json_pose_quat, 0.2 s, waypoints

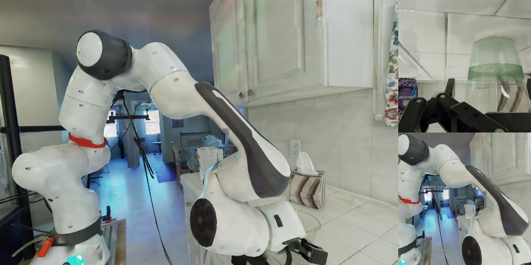R 545 -351 52, 87 5 -50, -7 100 0, 87. Camera 141 -602 388, 44 90 -7, 89 -44 -7
{"arm": {"position": [0.545, -0.351, 0.052], "rotation": [0.501, -0.029, 0.865, 0.014], "gripper": 0.087}}

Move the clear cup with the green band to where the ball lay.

{"arm": {"position": [0.543, -0.348, 0.051], "rotation": [0.499, -0.031, 0.866, 0.021], "gripper": 0.088}}
